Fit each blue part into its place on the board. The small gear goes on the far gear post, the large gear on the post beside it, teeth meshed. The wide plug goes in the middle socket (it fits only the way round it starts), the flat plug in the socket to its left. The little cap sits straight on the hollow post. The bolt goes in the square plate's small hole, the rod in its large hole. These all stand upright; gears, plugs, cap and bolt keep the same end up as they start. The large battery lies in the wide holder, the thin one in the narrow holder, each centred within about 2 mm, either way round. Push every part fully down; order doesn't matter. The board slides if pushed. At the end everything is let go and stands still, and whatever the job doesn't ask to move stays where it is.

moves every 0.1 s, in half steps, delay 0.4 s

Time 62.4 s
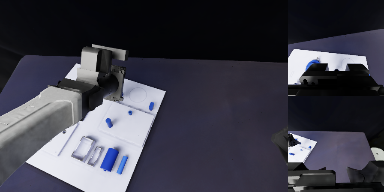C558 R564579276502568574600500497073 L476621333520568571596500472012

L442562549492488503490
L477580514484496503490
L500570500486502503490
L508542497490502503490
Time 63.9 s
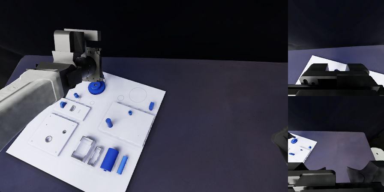C558 R564579276502568574600500497073 L457622350510564576599500486012

hold
hold
hold
L498502500498510500490
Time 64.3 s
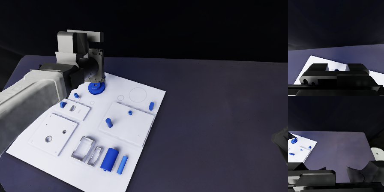C558 R564579276502568574600500497073 L458623350511564576599501485012

L498504500500518500490
L498506500500516498490
L496512498498512498490
L492514499
L492516499
L494516498
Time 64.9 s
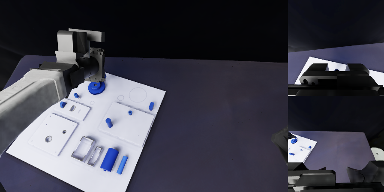C558 R564579276502568574600500497073 L460623350515564575598501479012

L494516498
L494514498
L494512498
L492512501
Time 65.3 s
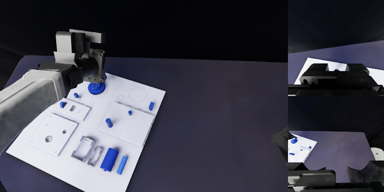C558 R564579276502568574600500497073 L459624350517565574597501477012

L492512499
L494512498
L494510498
L498508498
L500504498
hold
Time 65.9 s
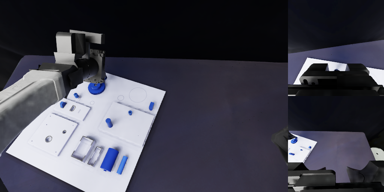C558 R564579276502568574600500497073 L459625350518564574597500477012

hold
hold
hold
L500504498
